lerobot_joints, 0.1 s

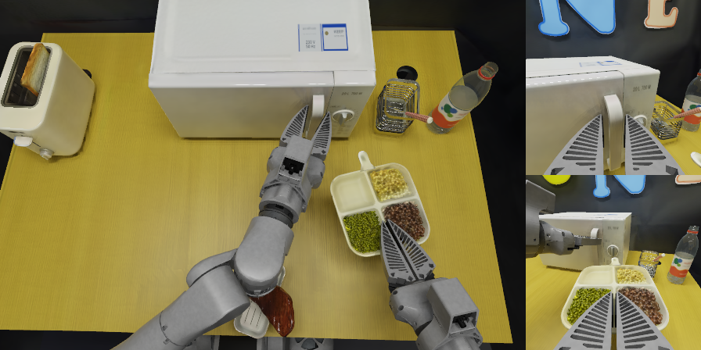R joints -117 -21 34 -152 35 -45 12, 307 -296 162, 88 21 -42, 23 -97 0, 4. L joints 48 1 46 -99 -30 38 38, 529 -166 182, 90 -32 -30, -33 -94 0, 36. Base. Camera 205 -85 797, 31 4 -95, 2 -100 -3
{"right_j1.pos": -116.5, "right_j2.pos": -21.0, "right_j3.pos": 33.6, "right_j4.pos": -151.7, "right_j5.pos": 35.1, "right_j6.pos": -44.9, "right_j7.pos": 11.7, "right_grip.pos": 3, "left_j1.pos": 47.5, "left_j2.pos": 0.8, "left_j3.pos": 46.1, "left_j4.pos": -99.2, "left_j5.pos": -29.9, "left_j6.pos": 38.2, "left_j7.pos": 37.9, "left_grip.pos": 30, "forward.pos": 0.0, "left.pos": 0.0, "turn_left.pos": 0.0}

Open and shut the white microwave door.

{"right_j1.pos": -116.5, "right_j2.pos": -21.0, "right_j3.pos": 33.6, "right_j4.pos": -151.7, "right_j5.pos": 35.1, "right_j6.pos": -44.9, "right_j7.pos": 11.7, "right_grip.pos": 0, "left_j1.pos": 47.5, "left_j2.pos": 0.8, "left_j3.pos": 46.1, "left_j4.pos": -99.2, "left_j5.pos": -29.9, "left_j6.pos": 38.2, "left_j7.pos": 37.8, "left_grip.pos": 28, "forward.pos": 0.0, "left.pos": 0.0, "turn_left.pos": 0.0}
